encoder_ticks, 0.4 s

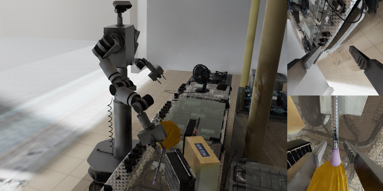R joints 135 -62 113 33 18 -62 -127, 443 -782 82, 46 -2 -89, -89 7 -46, 34. L joints -68 -75 151 -122 53 96 6, 331 417 139, 57 33 -76, -65 -38 -65, 57. Torso joints 141. Base. Head -39 45. Camera 557 -2015 870, -16 93 -34, 99 17 0
3585,1346,3334,2422,2258,1338,607,34,1269,1199,3764,658,2650,3140,2111,57,141,0,0,2048,1606,2557

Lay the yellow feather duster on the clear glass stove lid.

3590,1346,3330,2404,2252,1353,604,0,1269,1199,3764,658,2650,3140,2111,57,141,0,0,2048,1606,2557
